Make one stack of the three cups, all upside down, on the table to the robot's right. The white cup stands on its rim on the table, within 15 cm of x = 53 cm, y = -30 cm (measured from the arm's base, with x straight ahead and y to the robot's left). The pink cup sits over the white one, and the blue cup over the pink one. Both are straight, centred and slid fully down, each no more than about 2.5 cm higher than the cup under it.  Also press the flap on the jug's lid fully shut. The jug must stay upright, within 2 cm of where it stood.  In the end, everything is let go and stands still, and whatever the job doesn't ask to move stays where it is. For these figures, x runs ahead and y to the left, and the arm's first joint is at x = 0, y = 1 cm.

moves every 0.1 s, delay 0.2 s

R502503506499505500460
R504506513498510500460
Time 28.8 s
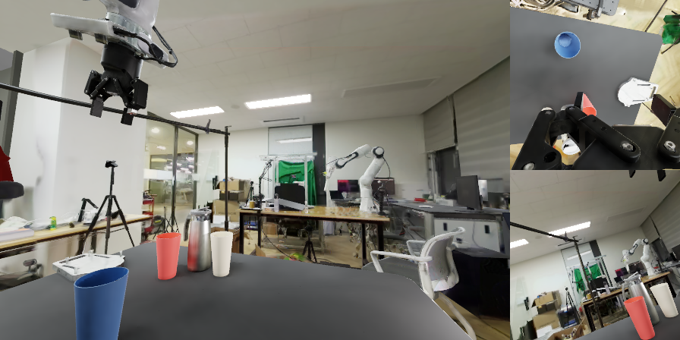C495 R415465354476596513405475517087e411409227

R507511524498515499460
R510514532497517499460
R513517540497518499460
R514519544497518499460
R511513537497514500460
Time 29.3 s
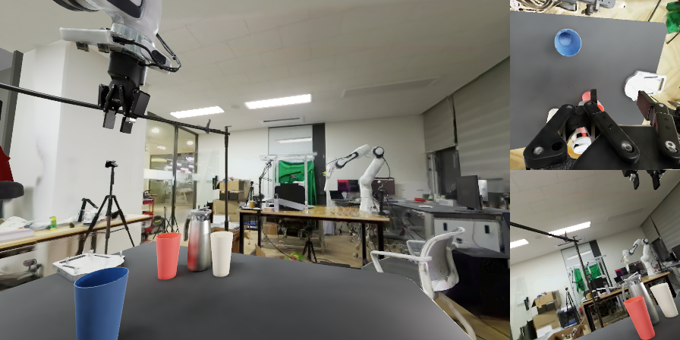C495 R417469359478597514407475529051e410408231

R511513539497514500463
R512513541498514500472
R512512540499514500481
R513514542498514500490
R513516544498514499500
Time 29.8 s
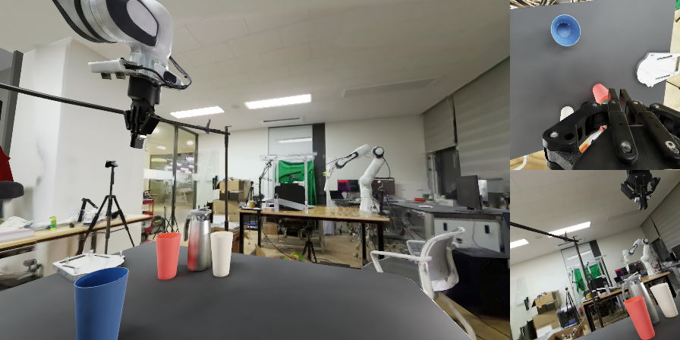C495 R421475372481597514414477545005e411403244

R514516545498514499500
R515518547498514499500
R517519548498514499500
R518519548498514498500
R518520549498514498500
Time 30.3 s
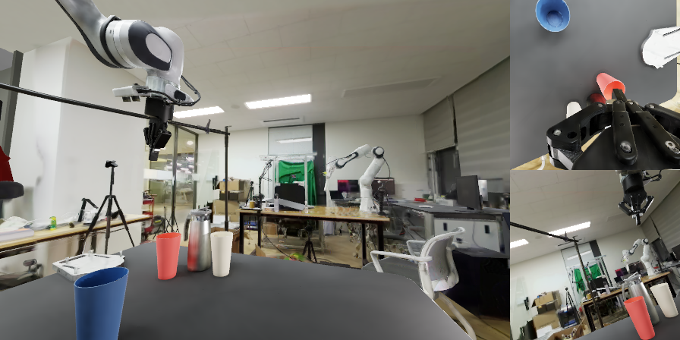C495 R425482386483597516422477559000e414401258

R518520549498514498500
R518520549498514498500
R514513537499510498500
R514514537499510498500
R515514539499511498500
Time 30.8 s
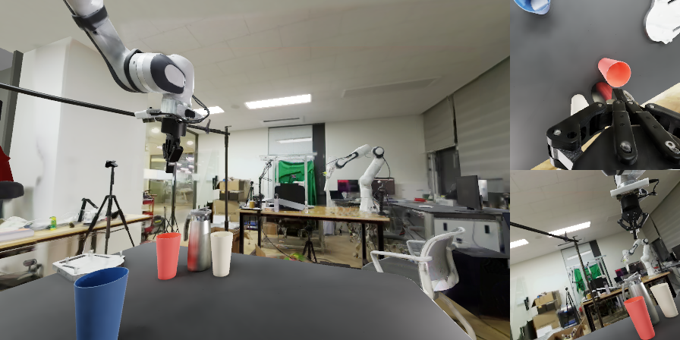C495 R430491401486598516433478571000e419401274

R516516543499513498500
R517519547499514499500
R517522549499515499500
R517521548499514499500
R516521548499515498500
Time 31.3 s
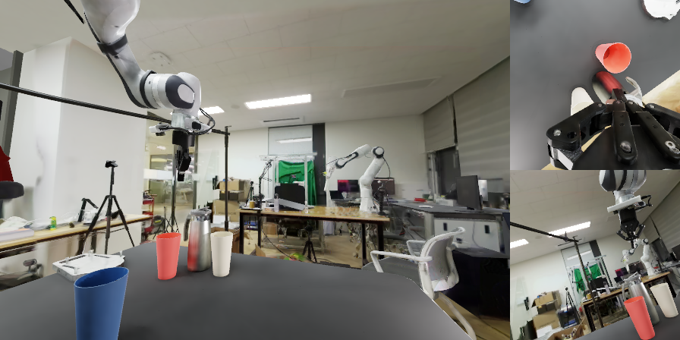C495 R434497414489598517443480579000e423404287

R515521549499516498500
R513518545500514498500
R513518545500515498500
R514517543500515498500
R513515538500514498500
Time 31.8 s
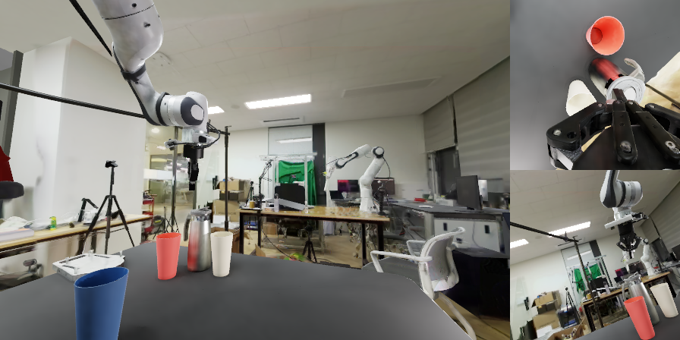C495 R439505429492598517457481588000e428410302

R512513534500514498500
R511511530500513497500
R510508526500512497500
R508507522500510497500
R507504517500508497500
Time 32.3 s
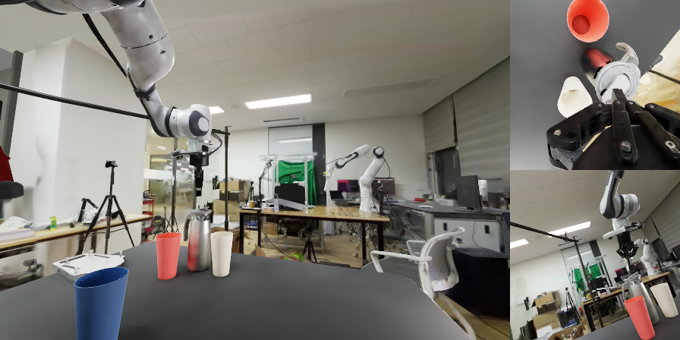C495 R443511440495598518472482594000e430417312

R507503514499508497500
R507503513499509497500
R507503512499509498500
R507503511498510498500
R507503510498510497500
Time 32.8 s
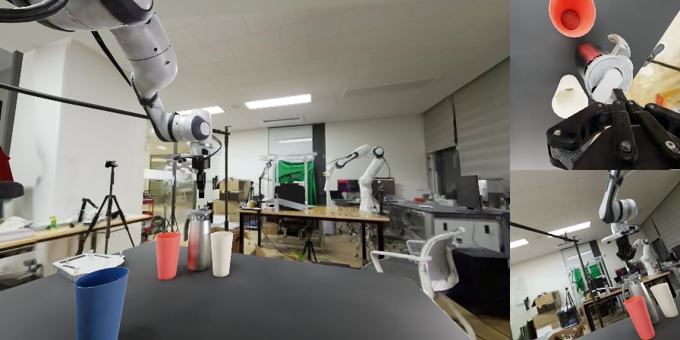C495 R444513445498598519481481596000e430421317

R506502507498507497500
R504501504498505498500
R504500502498503498500
R504499500498502498500
R504499500498502498500
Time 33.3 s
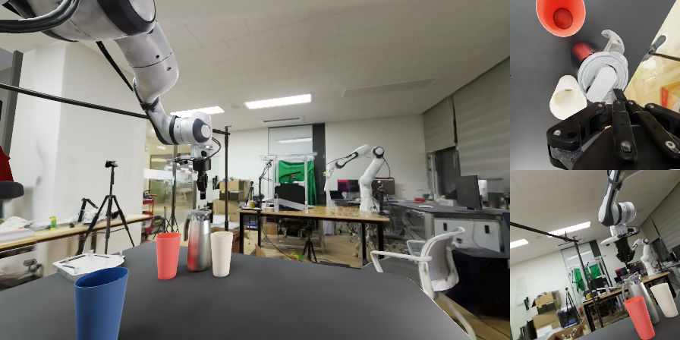C495 R444514448500598518488482598000e430423319

R504499500498502498500
R503499500
hold
hold
hold
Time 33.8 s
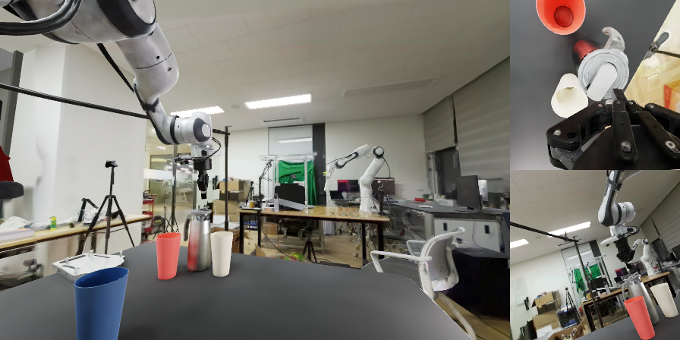C495 R445514448501599517490483598000e430423320

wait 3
R500502497
R500504494
R500510492
R500516489
R500520490
R500521493
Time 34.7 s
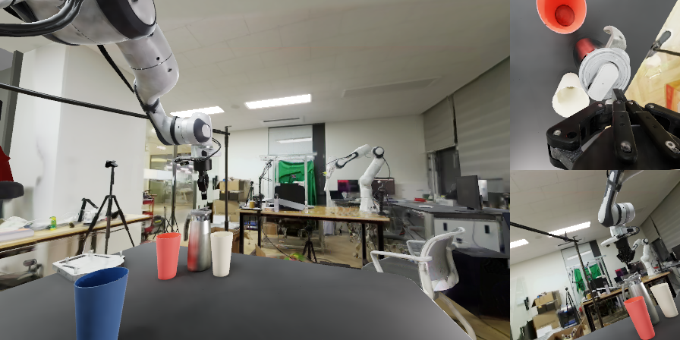C495 R446515447502599516490484598000e430424320

R500516496
R500513497
R500511498
R500509498
R500509498
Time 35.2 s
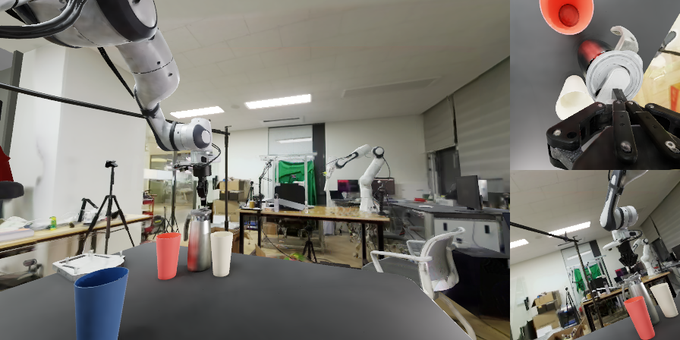C495 R446521446502599515490486598000e430424321

R499510498
R499508498
R499508498
R500507498
R500506498
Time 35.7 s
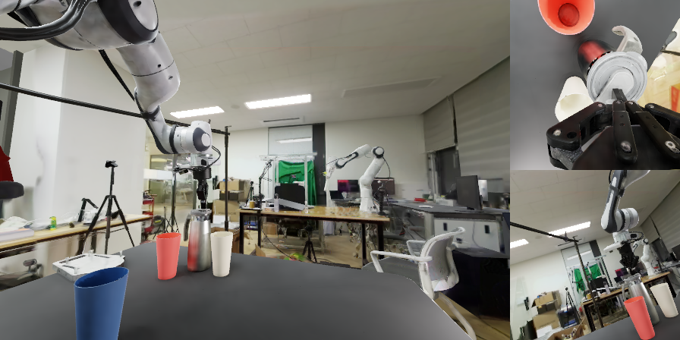C495 R446524446501599515490485598000e430425322

R500507498
R500507498
R500507498
R500507498
R500507498
R499507496
R499507495
R498507494
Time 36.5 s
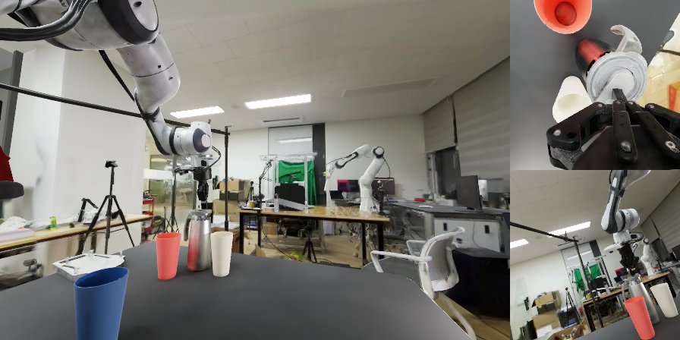C495 R446524447502599517491484598000e430425322

R498507494
R498507494
R498507494
R498507494
R498507494
R498507494
R498500494
R498493494
R498482494500499500540
R499472494500499500540
R503469491500503507540
R507469489500506514540
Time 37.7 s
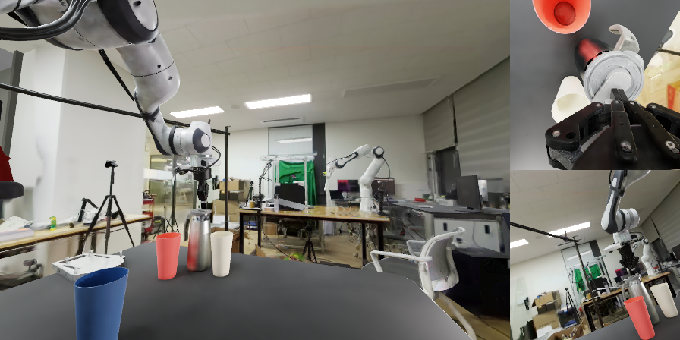C495 R446524447502598517490483598007e430425321

R513478486501509520540
R517486485502509524540
R520497483502508526540
R520505481503508527540
R520512480504508527531
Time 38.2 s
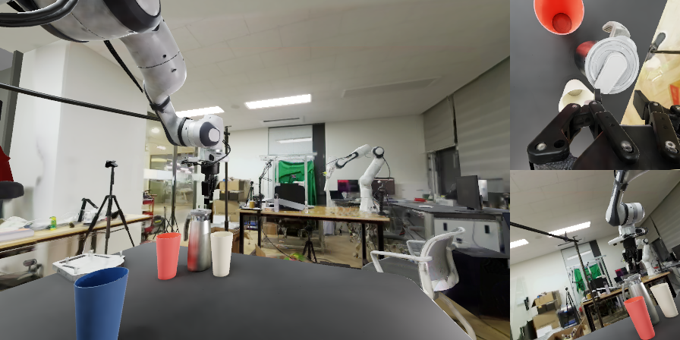C495 R452518444489597519505481598051e434423318

R520518481505509527523
R511512487504506520514
R510514488505505519505
R509514489506506520500
R507511491506505518500
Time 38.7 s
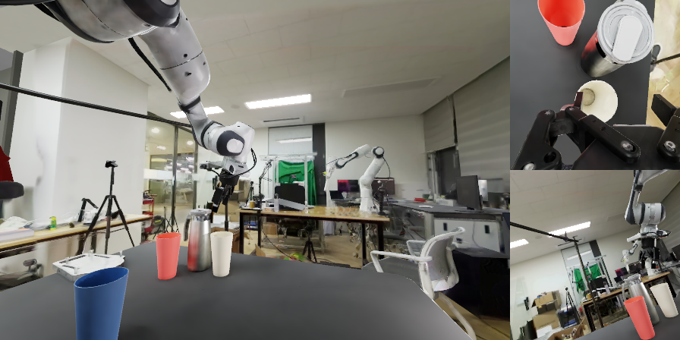C495 R464526437466591525523483596087e445424316

R513515488507506519500
R514517488508507520500
R512514490508506518500
R513516489508507519500
R512518489509508520500
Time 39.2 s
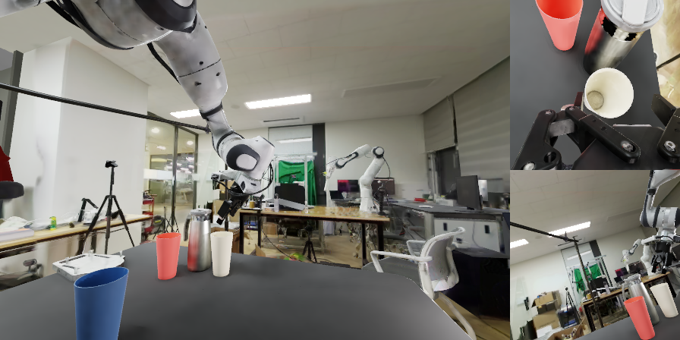C495 R471536431452581533537485592087e453428315

R509513492509507518500
R510516491510508518500
R511518492511510520500
R508512495511508517500
R507513495512509518500
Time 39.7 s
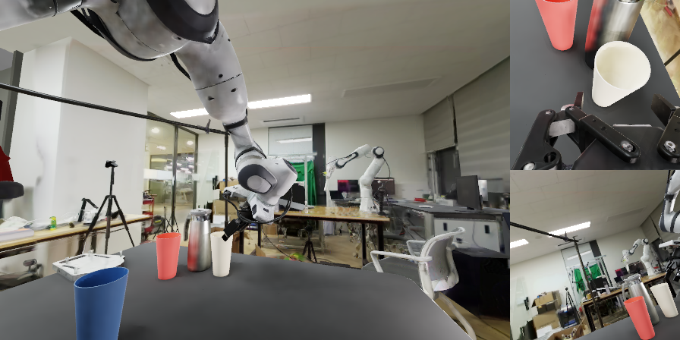C495 R478549424441567544551490585087e464435314

R506511497512510518500
R504506499512509516500
R504504500512509515500
R503500502512509514500
R502497504512509513500
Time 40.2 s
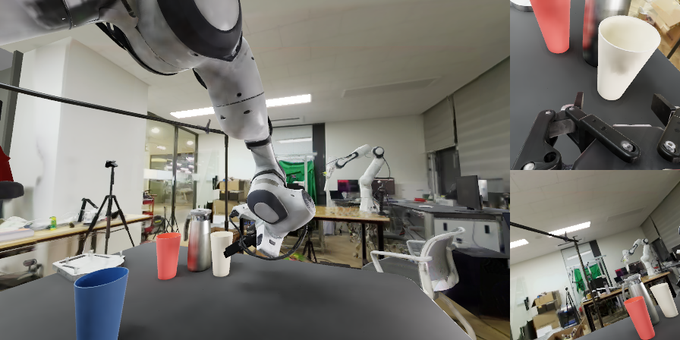C495 R481560419435554554562495579087e472442312

R502495504511508511500
R503491505510506509500
R503489506510506509500
R503488507511507510500
R504488507511509511500
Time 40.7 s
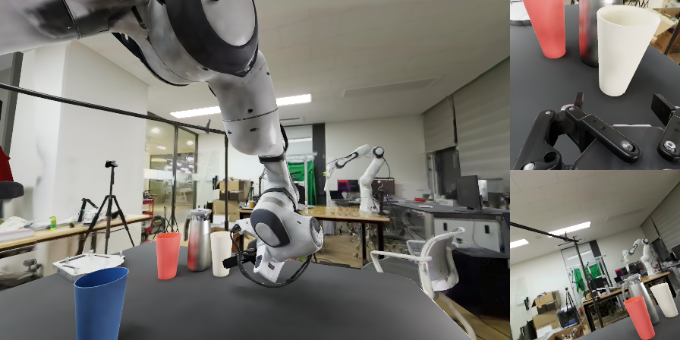C495 R481566417434543562568499573087e478449310

R505490506512509511500
R505489506511508509500
R505486507510506506500
R505483508508505504500
R505480510507504502500
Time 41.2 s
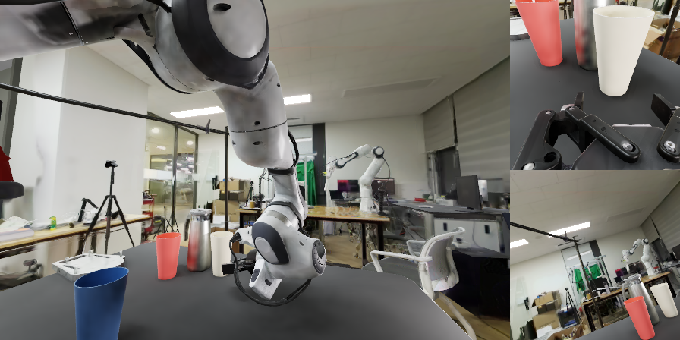C495 R481568416435532569573503568087e482453308

R505479510507503502500
R505479509507503501500
R506483506506502501500
R506488503504502500500
R504492501
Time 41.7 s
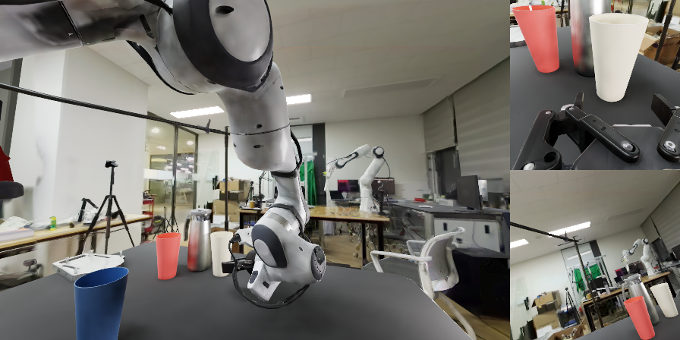C495 R481566417436528572575501566087e483454307

R501496500
R498499500
R497500499
R497501499
R498502498
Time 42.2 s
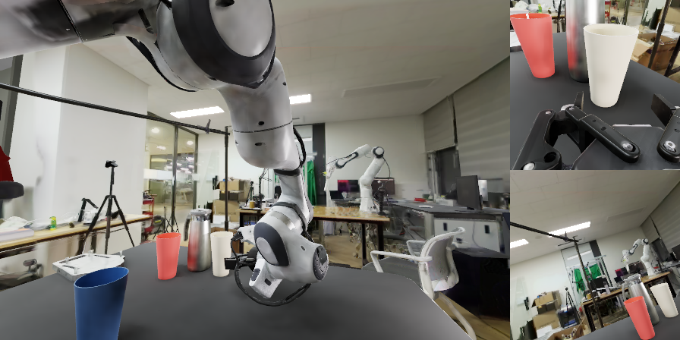C495 R483563418437525574576499565087e484453306

R498502499
R499501499
hold
hold
hold
hold
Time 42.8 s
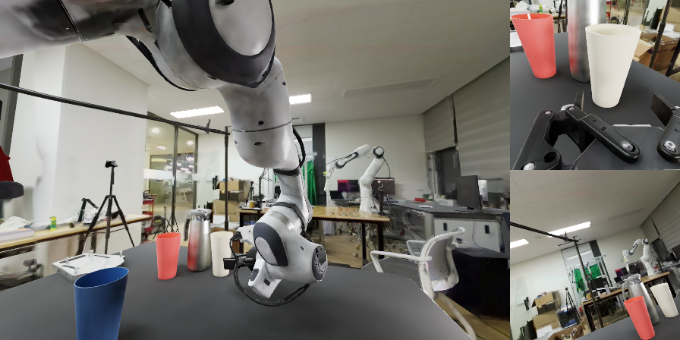C495 R482563418437525574576500565087e483453306

R500502500
R500502500
R496505505
R493508510
R485513520
R479519528
R475523535
R476525537
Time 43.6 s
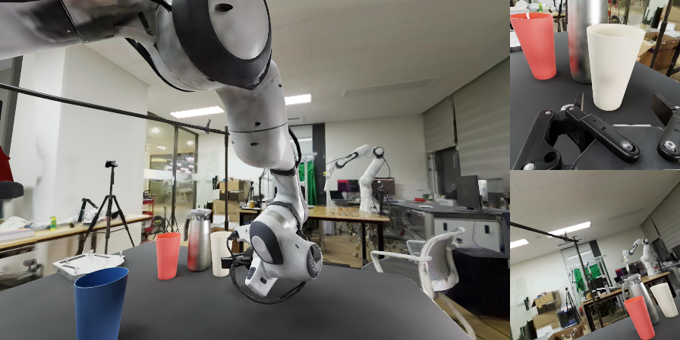C495 R479564420437526573576500565087e482453308

R484522533
R489519530
R495516526
R497514524502502502500
R498513522502502502500
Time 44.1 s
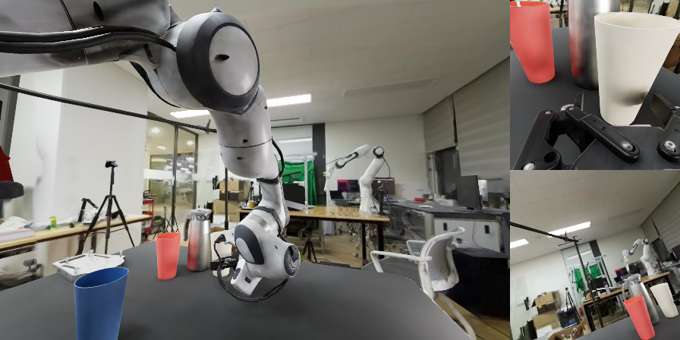C495 R468570430436528572575500566087e478458315

R500511518
R501510517
R501509517
R500509517
R499510517
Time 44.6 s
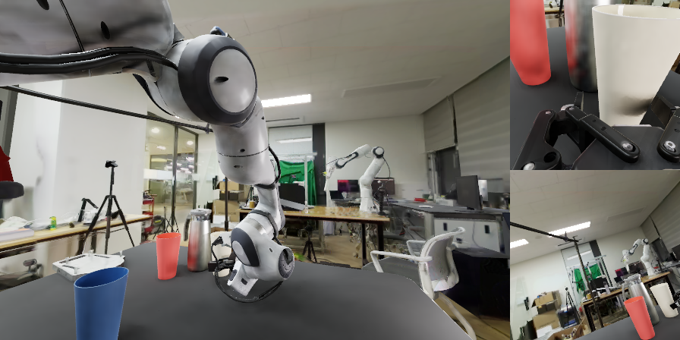C495 R466572433436527572575500566087e478461318

R499510516
R500509515
R502508513
R504507512
R505506510
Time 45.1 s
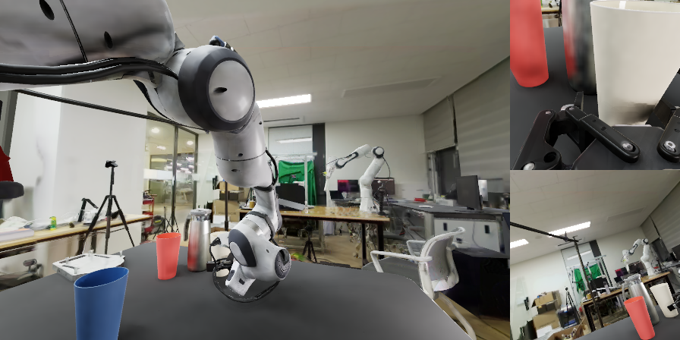C495 R464574436436527572575500566087e477463319

R505506510
R505506509
R505506509
R504505508
R503504505
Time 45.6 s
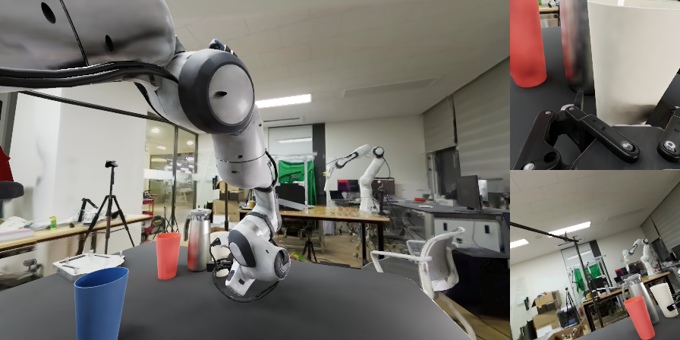C495 R464574437437527572575500566087e477464319

R503502503
R503499500
R502498499
R500497498
R499498498
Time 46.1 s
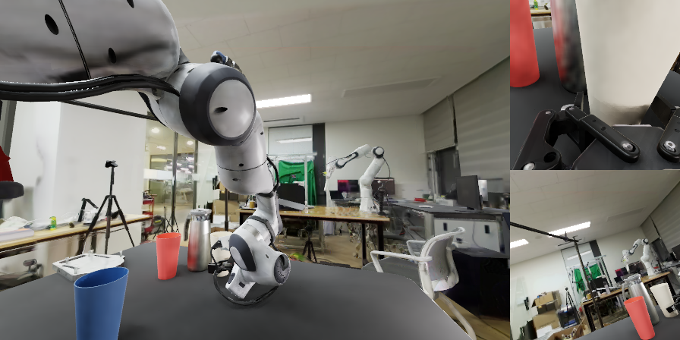C495 R465576439438525574576500565087e478467320

R498499498
R497499497
R498500497
R498500497
R498500497
R497500496
R497500495
R496499495
R496499494
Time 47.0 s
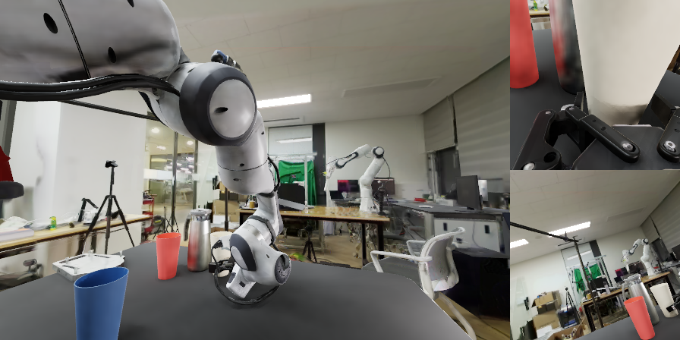C495 R465575439437525574576500565087e478467319

R497498495
R498498495
R499497496500499499460
R500497496500499499460
R500497497500499499460
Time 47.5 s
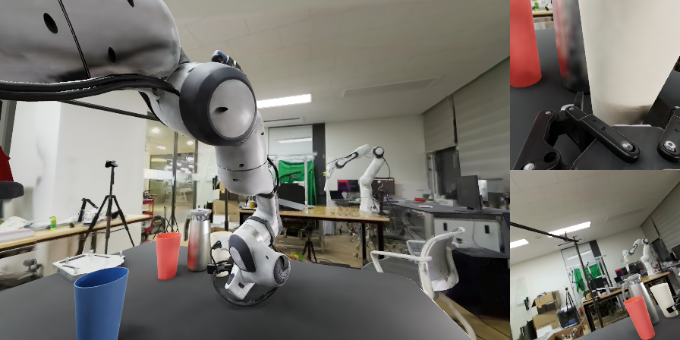C495 R464576438437525573576501565086e478467319

R500497497500500499460
R500497497500500499460
R500498497500500499460
R501498498500500499460
hold
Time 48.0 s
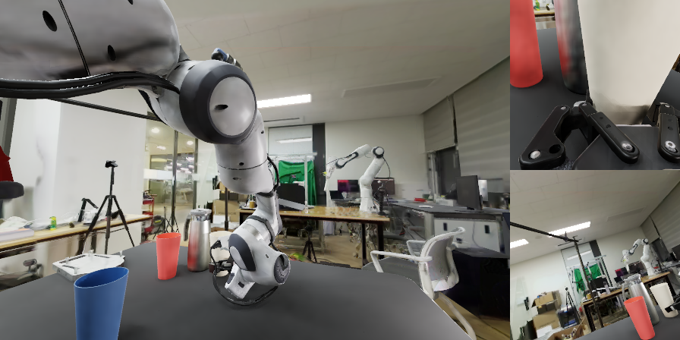C495 R464575438437526573576501565065e478467319

hold
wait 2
R500497501
R500491501
R500480501
R500471501
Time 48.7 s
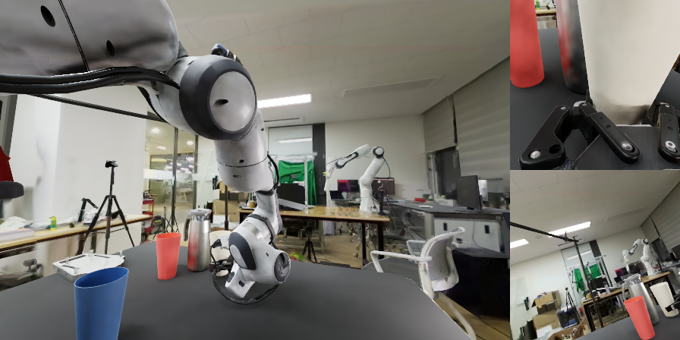C495 R464575437437526573576501565065e478465319

R507468496493500496490
R515468492486500492490
R521471486480500488490
R524474481477499485490
R524478477476499484490
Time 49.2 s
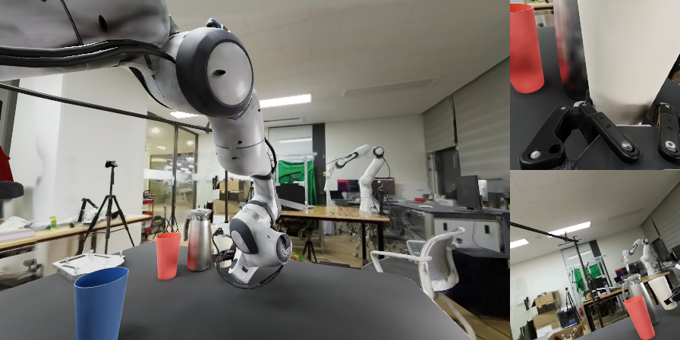C495 R468567436439534571576500565065e475456318

R524482475476499483490
R525486472476499483490
R525489471476500483490
R526491470476500484490
R526492470476500484490
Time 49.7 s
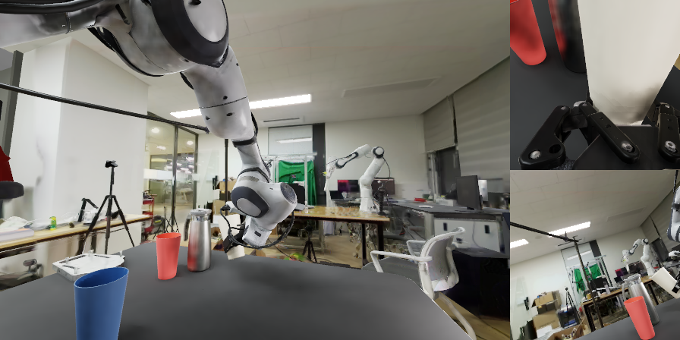C495 R482559426450568554574501567065e464438317

R526493469477501484490
R526494469477501483490
R525495469477501483490
R524496470477501483490
R523496470477501484490
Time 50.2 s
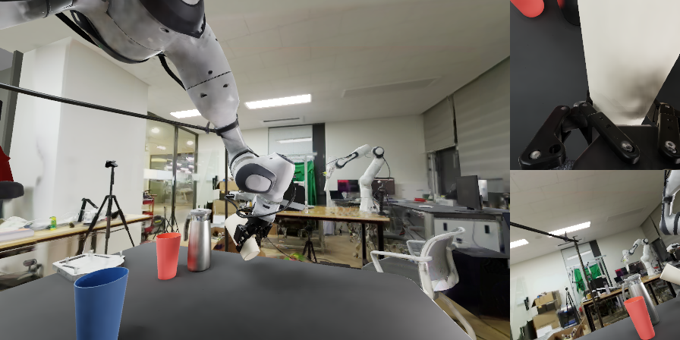C495 R493555415466588533575504566065e455430317

R521497469477501484490
R521496469477501485490
R521496469476501484490
R520496471476501484490
R520495473477500483490
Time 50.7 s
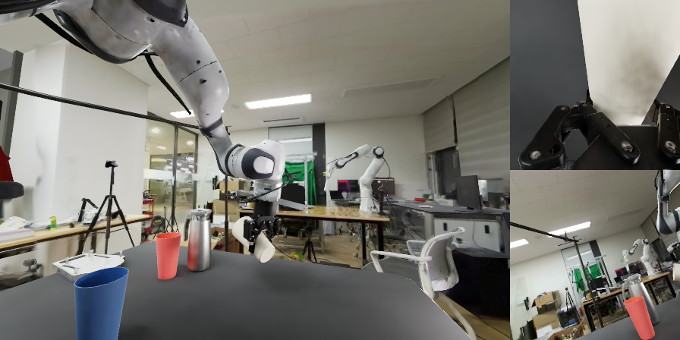C495 R506553400490599504577505564065e446427319

R520495476477500483490
R521495478477500483490
R522497480476500482490
R523499482476500481490
R523501484476499480490
